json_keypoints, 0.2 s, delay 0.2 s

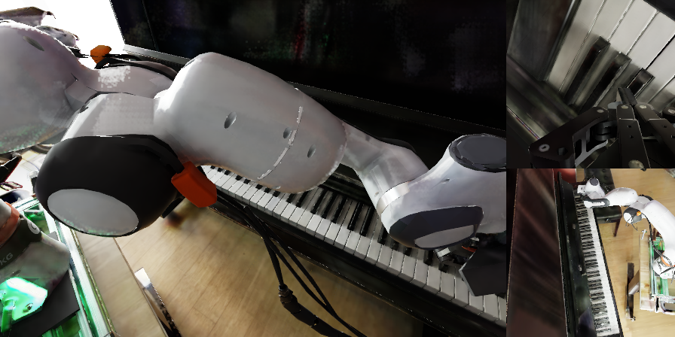R 684 -572 22, 35 -30 -89, -67 58 -46, 1. Camera 209 -469 530, 45 56 -70, 76 -65 -4
{"arm": {"points": [642.2, -536.8, 128.6, 690.6, -578.5, 26.5, 676.7, -566.4, 17.0]}}

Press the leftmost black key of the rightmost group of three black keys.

{"arm": {"points": [642.6, -537.2, 123.6, 691.2, -578.9, 21.6, 677.5, -567.4, 12.4]}}
